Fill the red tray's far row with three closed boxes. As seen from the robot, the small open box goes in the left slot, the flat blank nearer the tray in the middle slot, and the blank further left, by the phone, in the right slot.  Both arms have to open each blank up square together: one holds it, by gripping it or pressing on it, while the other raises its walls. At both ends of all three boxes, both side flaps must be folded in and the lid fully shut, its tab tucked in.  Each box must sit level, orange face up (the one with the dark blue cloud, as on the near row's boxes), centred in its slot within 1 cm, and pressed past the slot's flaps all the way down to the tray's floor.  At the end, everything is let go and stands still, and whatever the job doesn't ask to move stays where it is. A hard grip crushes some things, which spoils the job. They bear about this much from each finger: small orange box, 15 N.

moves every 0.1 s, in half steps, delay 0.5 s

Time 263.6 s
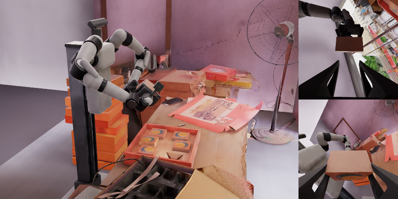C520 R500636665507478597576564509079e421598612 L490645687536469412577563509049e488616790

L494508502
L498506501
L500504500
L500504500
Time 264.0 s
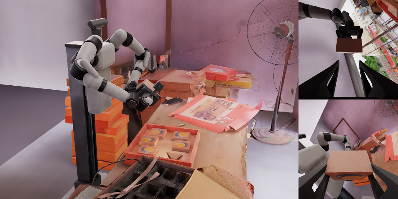C520 R500636665507478597576564509079e421598612 L489646687536469412577563509049e488617790

hold
hold
hold
hold
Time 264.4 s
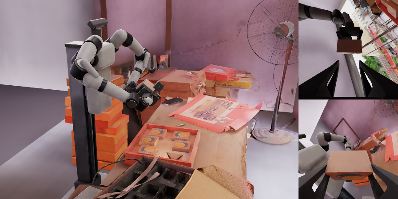C520 R500636665507478597576564509079e421598612 L488647687536469412577563509049e488618790

hold
hold
L497506491496498499500
L493512481493494498500
L491514476491494499500
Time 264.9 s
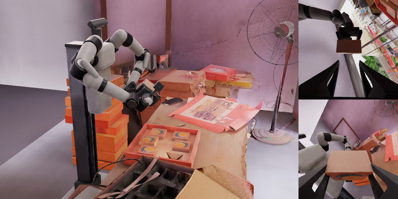C520 R500636665507478597576564510079e421598612 L488648687537470412576564510049e488619789

L493510475491494499500
L493512475491492499500
L491512476491492499500
L492510477491494499500
L500502477
L509496471
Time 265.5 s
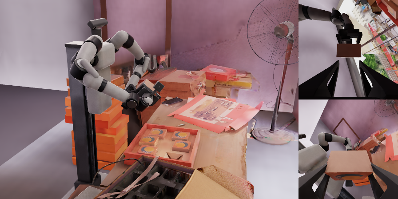C520 R500636665507478597576564510079e421598612 L486650684539466415576564510049e487626786

L511494473
L515492478
L519486481
L526480482e506492504
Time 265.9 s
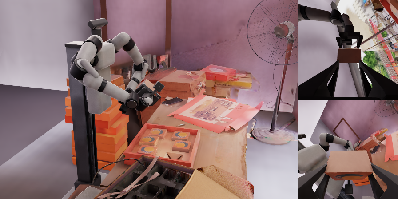C520 R500636665507478597576564510079e421598612 L484653680543461418576564510049e485635781

L526474484e508488504
L517484494
L512490493
L513486489
